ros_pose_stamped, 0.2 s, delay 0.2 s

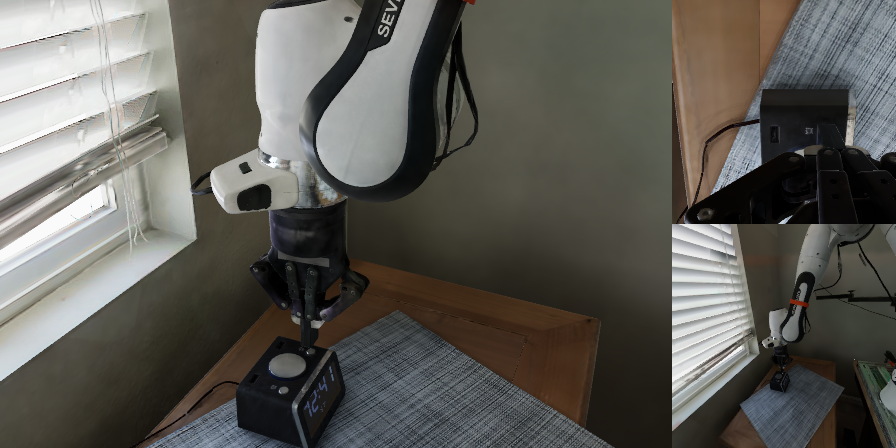R 470 -152 92, 0 1 -100, -100 4 0, 0. Camera 255 336 513, 31 -82 -48, -94 -35 0
pose: {position: {x: 0.4702, y: -0.1516, z: 0.0922}, orientation: {x: -0.692, y: 0.722, z: 0.005, w: 0.002}}
gripper: {position: 0.0001}

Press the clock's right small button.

pose: {position: {x: 0.4703, y: -0.1546, z: 0.1764}, orientation: {x: -0.691, y: 0.723, z: 0.001, w: 0.000}}
gripper: {position: 0.0440}
